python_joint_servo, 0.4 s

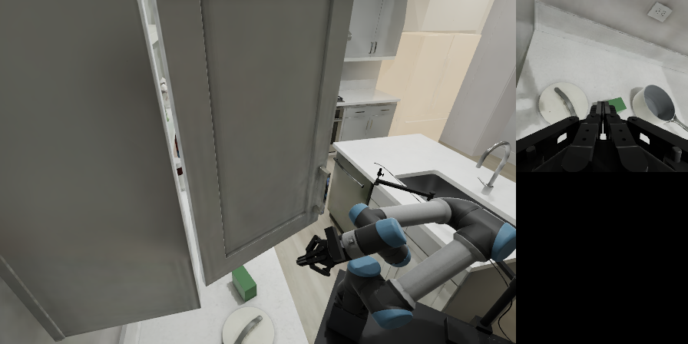R joints -135 -140 135 -133 -112 -13, 182 243 400, 75 23 -62, 56 -73 40, 1. Camera 40 783 1070, 42 -74 -53, -87 -49 0
arm.servo_j([-2.358, -2.450, 2.362, -2.317, -1.947, -0.220])
arm.gripper.move(0.001)

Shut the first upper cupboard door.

arm.servo_j([-1.848, -2.338, 2.126, -2.036, -2.483, 0.641])
arm.gripper.move(0.000)
